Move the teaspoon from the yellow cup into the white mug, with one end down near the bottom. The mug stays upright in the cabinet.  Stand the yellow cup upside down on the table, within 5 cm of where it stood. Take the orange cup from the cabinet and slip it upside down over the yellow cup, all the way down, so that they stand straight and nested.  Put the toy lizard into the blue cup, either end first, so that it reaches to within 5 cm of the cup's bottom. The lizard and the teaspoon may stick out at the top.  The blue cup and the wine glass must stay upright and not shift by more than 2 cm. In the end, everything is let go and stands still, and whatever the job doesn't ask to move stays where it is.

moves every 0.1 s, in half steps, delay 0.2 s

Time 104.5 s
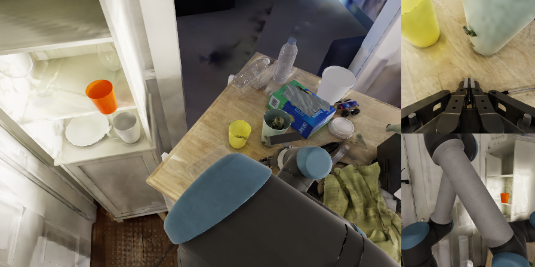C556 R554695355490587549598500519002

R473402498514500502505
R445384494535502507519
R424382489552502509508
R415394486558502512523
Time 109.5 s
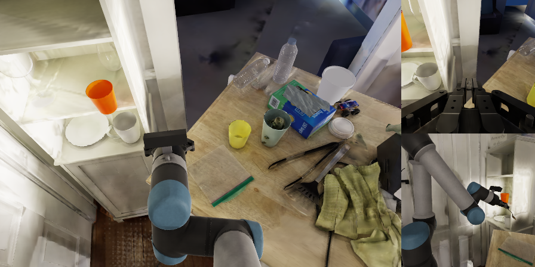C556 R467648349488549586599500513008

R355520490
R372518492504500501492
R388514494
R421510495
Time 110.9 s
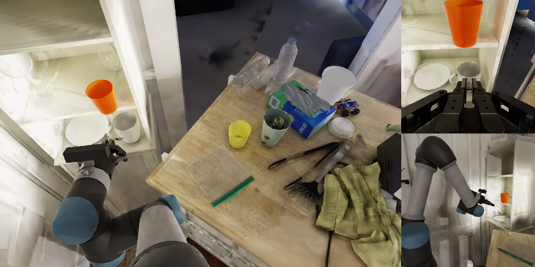C556 R430654348489546588599500512008

R488522603
R490530598496500501492
R491546578490500499492
R495554565486500498492
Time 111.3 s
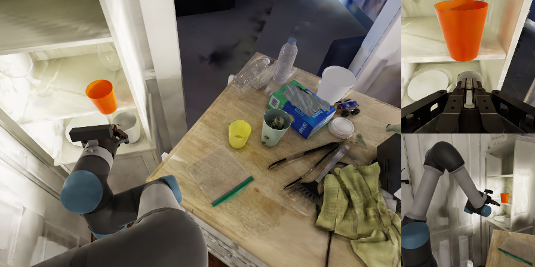C556 R428658366489546588599500512008

R497564547483500496492
R498564543484500498492
R499562533486500498492
R498554527488500500492
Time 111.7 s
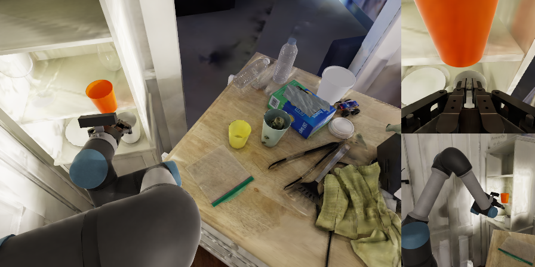C556 R426666375490553584599500512008

R499552520490500497492
R499550518490502499492
R500546516490502497492
R502540512492500499492
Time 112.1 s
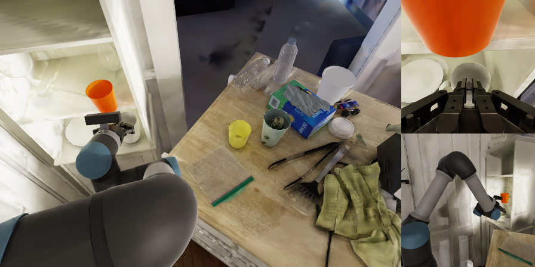C556 R426677380490560579599500512008

R503524508
R503512504
hold
hold
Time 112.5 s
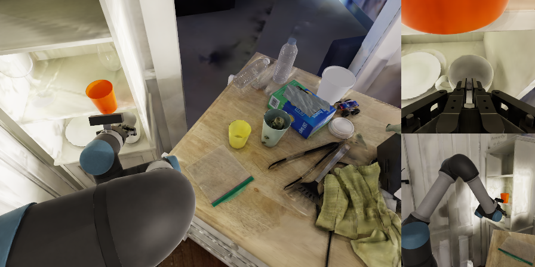C556 R426682381490563577599500513008

R502502502500502500520
R500502502500500500520
R500502500500500500520
R500500500500500500509
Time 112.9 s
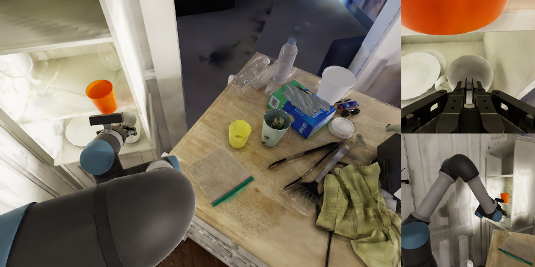C556 R426682382491563577599500512013

hold
hold
hold
hold
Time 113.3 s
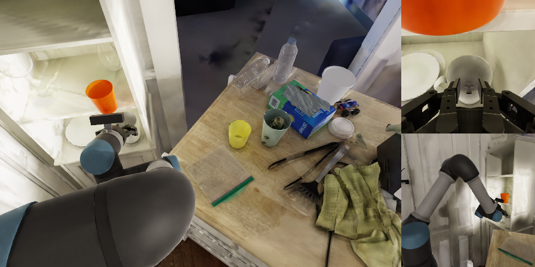C556 R426682382491563577599500512028

R500488484
R501476467
R507450438
R511432420
R528414401505506491508
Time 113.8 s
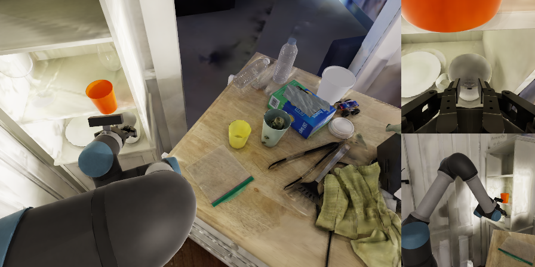C556 R427679377491563577599500512028

R546408396508514483508
R572414409511528462513
R588422423511538450506
R589442447499540436508
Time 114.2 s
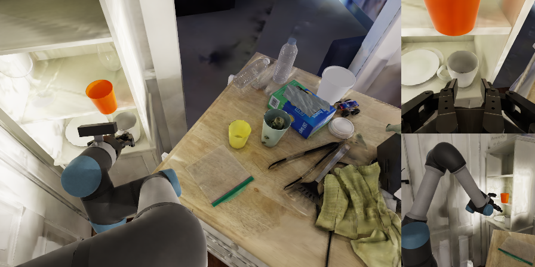C556 R432666361500562579600492506036

R583454458486538431500
R571464474475532425506
R567468476473528423500
R566472482477528424506
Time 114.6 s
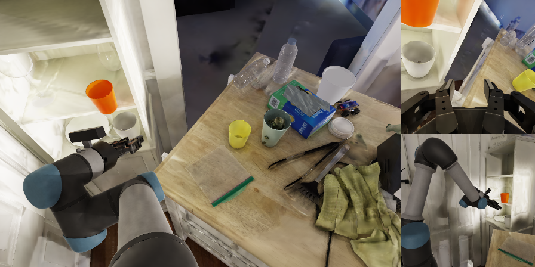C556 R450657351547554570584448484045

R566476484481530424500
R567478488495528426506
R567480490503526425500
R572484494520512428506
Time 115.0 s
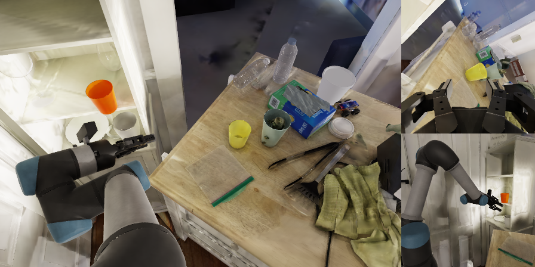C556 R462652348579531552547414481051

R566486497523506438500
R552494499522496456500
R551492503522482469500
R543496502518476481500
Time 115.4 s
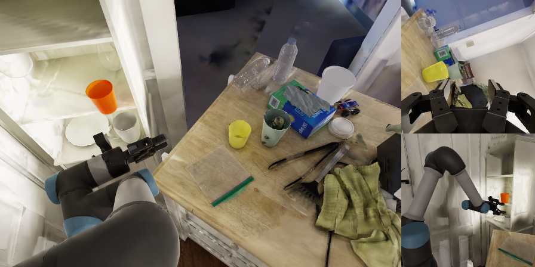C556 R473650347587492548509406468057

R561494503525462476500
R566496507523452493507
R559500506516458502507
R558500508511450521507
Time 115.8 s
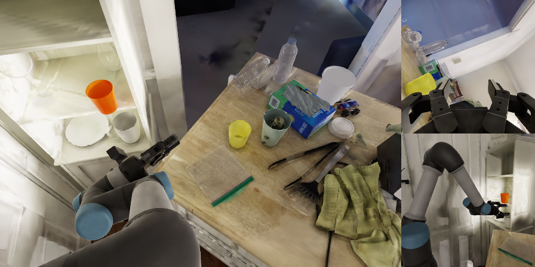C556 R483651348573473563504410457058

R562510507506452542500
R578516509503444566500
R568516512496460585506
R568520512495470592506
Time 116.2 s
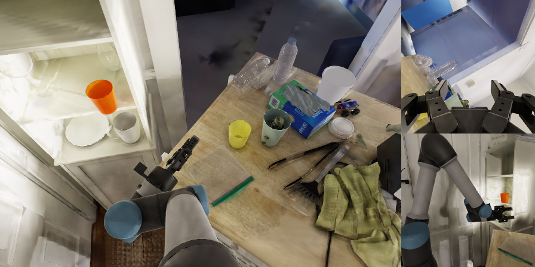C556 R494653350555486582538417460065

R565524515498484599508
R567530515499492603500
R574546522509500604508
R581560527516504601506
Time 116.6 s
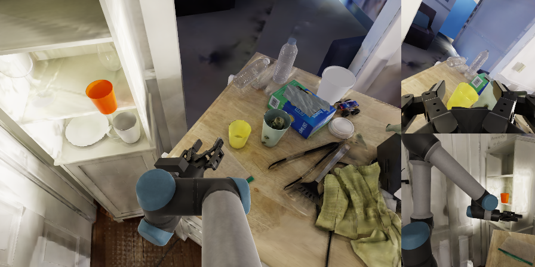C556 R504658352543514589580447470072

R577574529516504568509
R564578527509500535500
R541566520503498508505
R528550514
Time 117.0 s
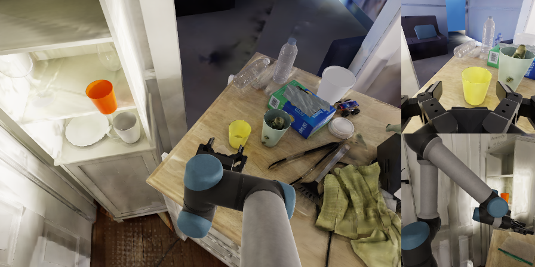C556 R518671357531528591595499468083

R511524507
R506510501
hold
hold
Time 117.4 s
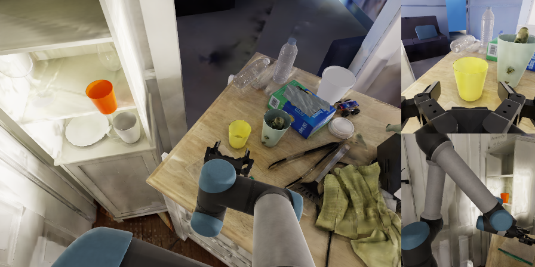C556 R522677359531527591595500468085

R505512509508502497500
R509526521517502493500
R516544540527500490500
R520550552533500489500
R523542559525500490500
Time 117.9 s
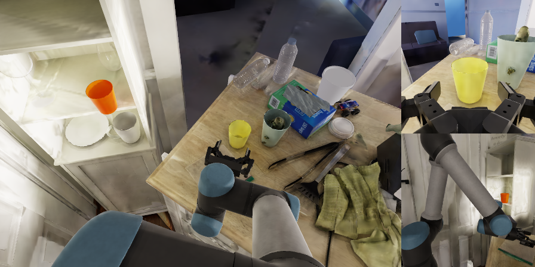C556 R523680363532518593594500467085

R520528558515500494500
R518510552506500497500
R514506544
R513504536
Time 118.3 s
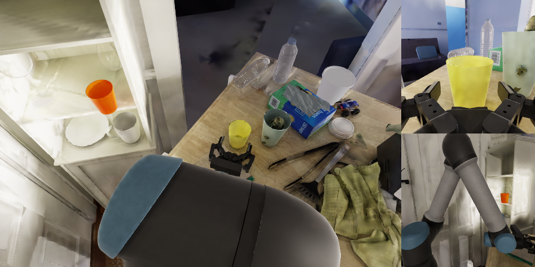C556 R527686373533505594595500467085

R511504533
R507502521500500500460
R503500510500500500460
R500500502500500500460
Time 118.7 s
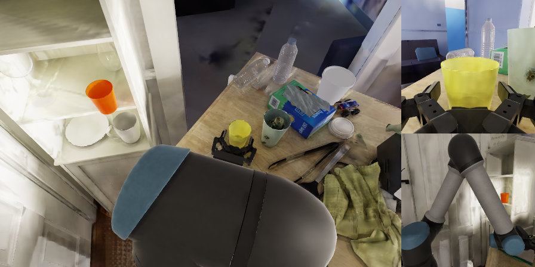C556 R529687378533505594594500467083

R500500500500500500460
R500500500500500500460
R500500500500500500460
R496480501495498493490
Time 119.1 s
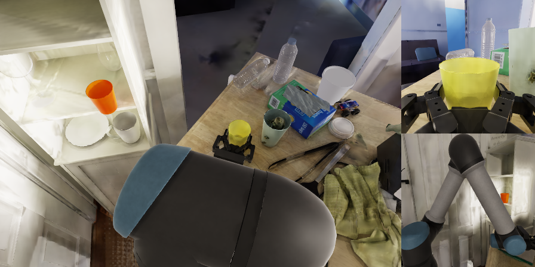C556 R529687379533505594594500467066

R492462501490498483490
R490452503477494455490
R491456505470490432490
R493464507462484406490
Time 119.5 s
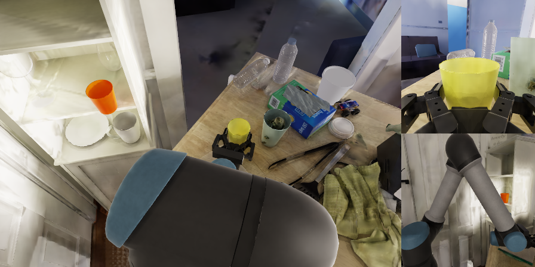C556 R528682379532508594594489469066

R495470507461482398490
R497476508460480393490
R497478508460480393490
R499480508462478392490
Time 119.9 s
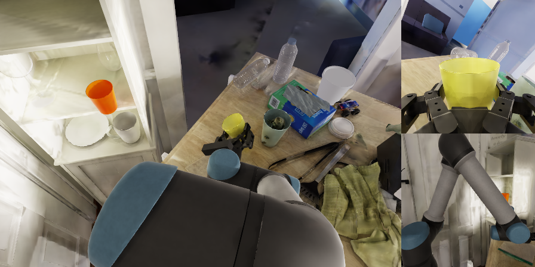C556 R527679380529512595576437485066

R499482508462478392490
R501486508464476392490
R503490510464474392490
R505496509464472392490
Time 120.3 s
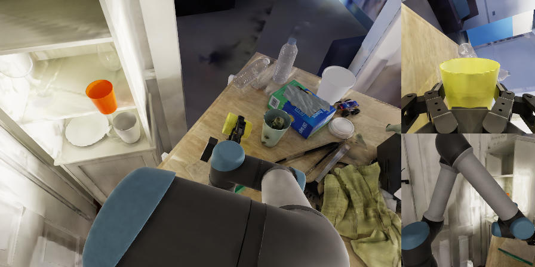C556 R526677381526519595511402516066

R505498509465470394490
R507504507467470394490
R509510507467468394490
R509514507467468398490
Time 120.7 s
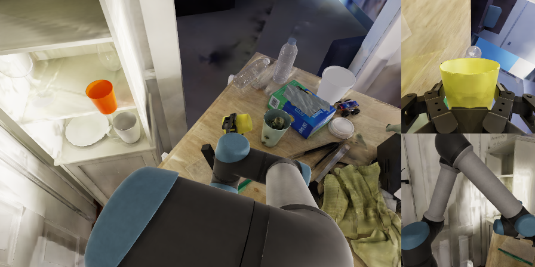C556 R527677382523524595452418532066

R509514507465468400490
R511524505472474417490
R511534505476478431490
R510544501482486458490
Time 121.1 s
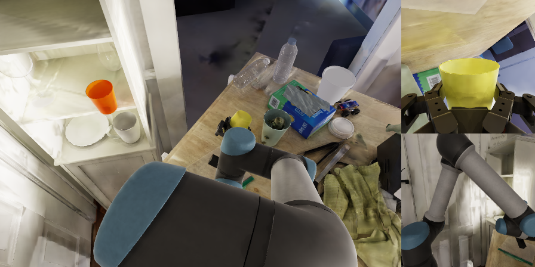C556 R528680383521530593409471529066

R508542497484490474490
R505534489489498492490
R500524488490500499490
R500500500500500500490
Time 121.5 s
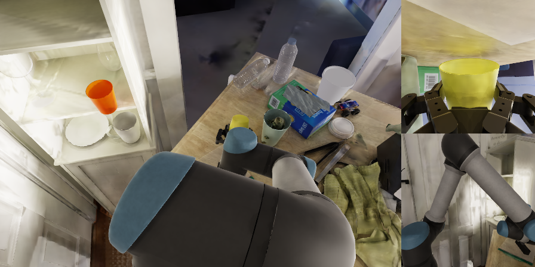C556 R529687383521536591402500522066

R500500500
R499488506
R498496498
hold
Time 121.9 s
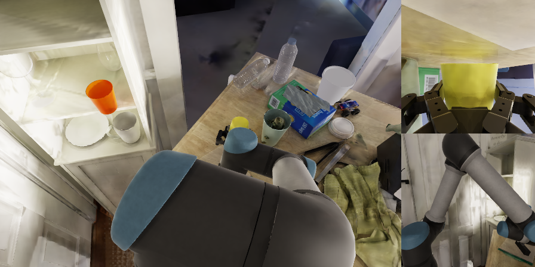C556 R529687383521536591402500522066

R500496500
R500496500
R500496500
R500496502500500502519
R500496502500500502519
R500496502500500502519
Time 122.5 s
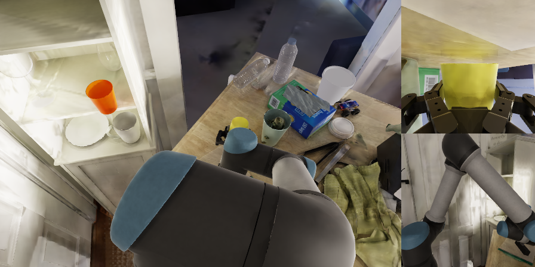C556 R529687383520536591402500522066

R500498500502500500512
hold
hold
hold
